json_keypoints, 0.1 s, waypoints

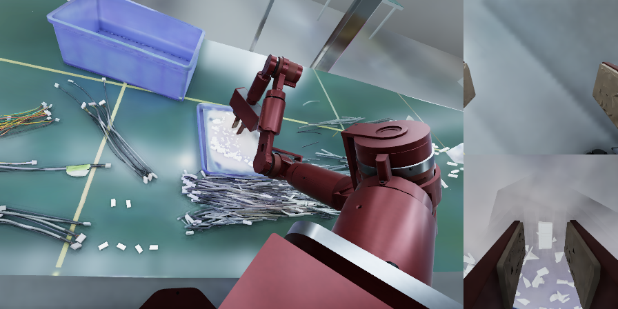R 468 -645 61, 1 0 -100, -96 27 -1, 25. L 518 407 -151, 52 0 -85, -1 -100 -1, 74. Base. Head -52 62. Camera 249 -56 654, 20 -61 -77, -72 -62 31
{"right": {"points": [467.8, -645.5, 181.2, 490.2, -651.5, 61.3, 446.8, -639.4, 61.1]}, "left": {"points": [454.9, 406.8, -48.7, 517.3, 360.2, -151.4, 517.9, 454.2, -150.7]}, "base": [0.0, 0.0, 0.000], "head": [-0.909, 1.082]}

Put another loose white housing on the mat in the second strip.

{"right": {"points": [467.4, -643.4, 173.9, 477.5, -645.4, 53.9, 458.2, -639.9, 53.9]}, "left": {"points": [454.4, 407.2, -48.9, 516.7, 360.8, -151.6, 517.2, 454.8, -150.9]}, "head": [-0.902, 1.079]}
